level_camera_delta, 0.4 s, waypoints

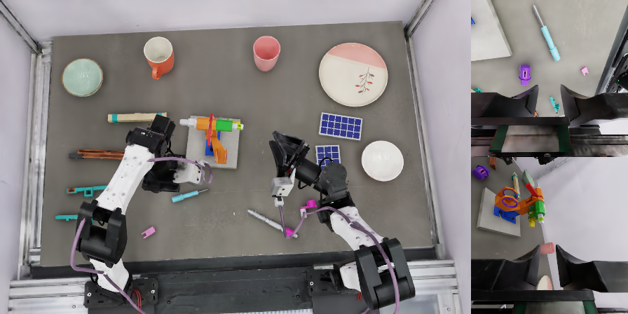R 96 1243 375, -85 2 52, 20 -91 36, 33. L -214 1363 295, 18 96 -20, -14 -18 -97, 49. Camera 1441, 0 97 26, 100 0 0

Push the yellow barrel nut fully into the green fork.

R469550529550479482501 L503499558514528468501
